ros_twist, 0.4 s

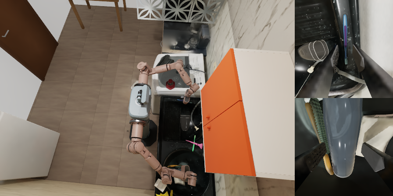R 473 -550 -118, -19 0 -98, 0 -100 0, 80. L 484 236 80, 3 15 -99, 18 97 15, 31. Camera 112 -526 1826, -4 39 -92, 100 9 0

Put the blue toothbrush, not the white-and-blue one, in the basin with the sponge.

right_twist: {linear: {x: 0.000, y: 0.000, z: 0.000}, angular: {x: 0.00, y: 0.00, z: 0.00}}
right_gripper: {position: 0.079}
left_twist: {linear: {x: 0.001, y: 0.021, z: -0.132}, angular: {x: 0.00, y: 0.00, z: 0.01}}
left_gripper: {position: 0.031}
